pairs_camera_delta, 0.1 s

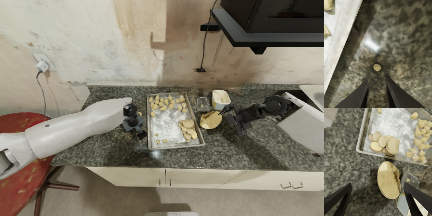R 293 71 609, -48 39 78, -28 -92 29, 89. L -146 128 733, 1 63 77, -81 46 -36, 26. Base. Head 0 50. Camera 691, -1 -64 -77

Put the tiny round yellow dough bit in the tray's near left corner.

R: position x=+0 y=+0 z=+0 rotation rx=+0.1 ry=+0.0 rz=+0.0 | L: position x=+0 y=+5 z=+6 rotation rx=+0.0 ry=+0.1 rz=-0.1 grip=-1 | head pan=+0.0 tilt=+0.2
